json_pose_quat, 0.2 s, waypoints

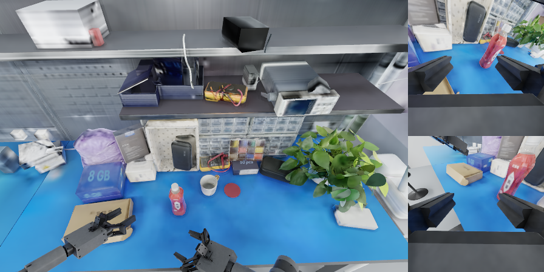R 344 82 147, 48 74 -47, 84 -55 -1, 74. L 445 310 174, 72 -55 -43, -46 -84 29, 74. Base. Camera 104 4 932, 72 0 -70, -1 -100 -1
{"right": {"position": [0.344, 0.082, 0.147], "rotation": [0.249, -0.754, -0.406, -0.453], "gripper": 0.074}, "left": {"position": [0.445, 0.310, 0.174], "rotation": [0.251, 0.835, -0.137, 0.470], "gripper": 0.074}, "base": [0.000, 0.000, 0.000]}

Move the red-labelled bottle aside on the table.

{"left": {"position": [0.446, 0.310, 0.174]}, "base": [0.009, -0.002, -0.001]}
